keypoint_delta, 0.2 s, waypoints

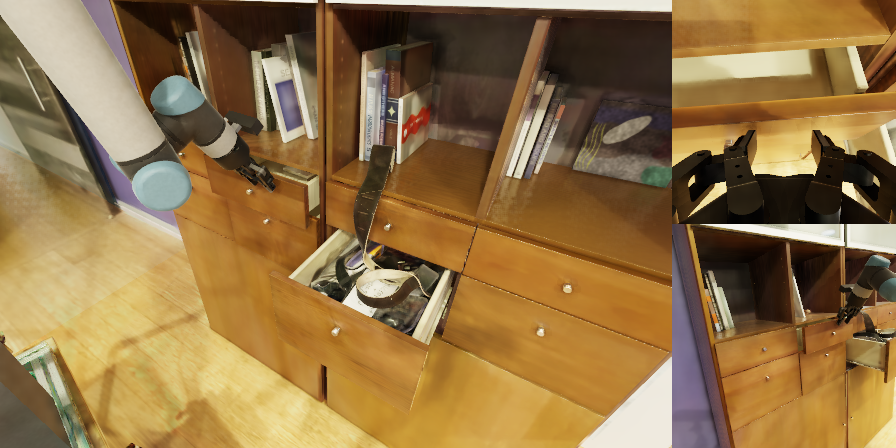R -178 379 718, 34 82 46, 80 0 -60, 50. Camera 708, 1 57 82, 100 -1 0

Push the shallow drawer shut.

R508501515502500497495500502
